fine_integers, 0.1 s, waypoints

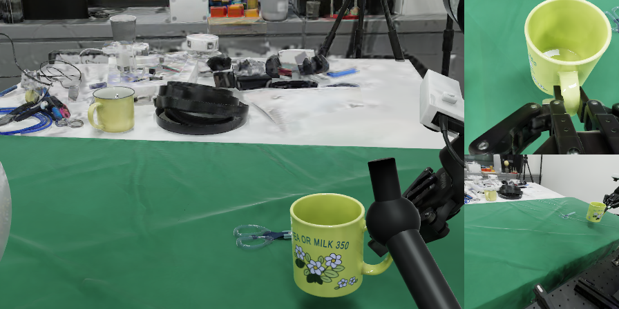R 368 -345 106, 14 63 -76, 97 -23 -2, 18. Camera -217 -205 464, 92 5 -40, 6 -100 0
36775,-34476,10631,-20412,-16016,-7339,1818

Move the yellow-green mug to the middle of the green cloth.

38238,-30684,12499,-21241,-17220,-5876,19
